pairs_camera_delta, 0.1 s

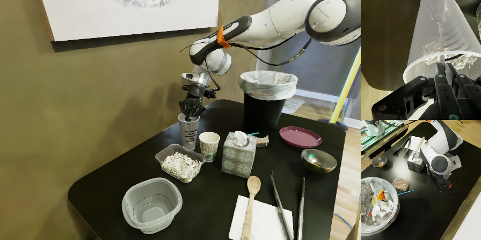R 31 7 861, -29 96 -3, 83 23 -51, 9. Camera 562, -3 -89 -46

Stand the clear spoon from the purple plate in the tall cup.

position x=-2 y=+2 z=+0 rotation rx=+0.1 ry=+0.0 rz=+0.0 grip=+10
